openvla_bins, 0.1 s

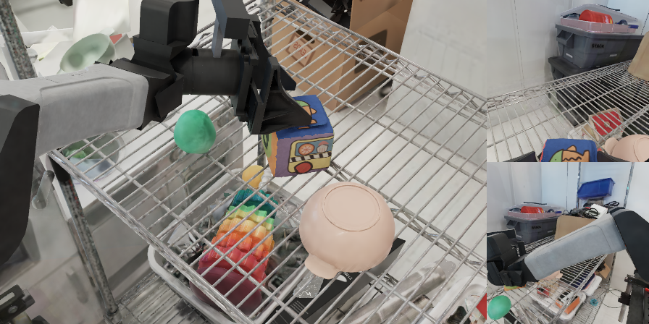R 68 -79 748, 97 -1 26, 20 67 -71, 73. Camera 605, 0 -66 -75

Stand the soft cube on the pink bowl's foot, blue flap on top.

128 128 128 128 128 128 254
